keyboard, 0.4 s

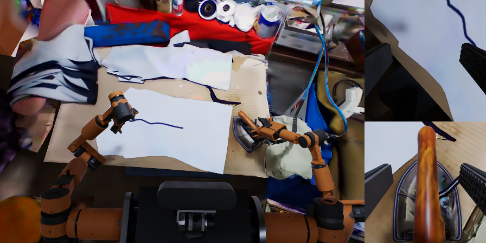R 350 1248 520, -39 74 54, 81 0 58, 71. L -255 1149 467, -9 99 7, 67 1 74, 72. Camera 1380, 0 92 39, 100 0 0

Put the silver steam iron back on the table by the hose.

R> d2 r24 s3
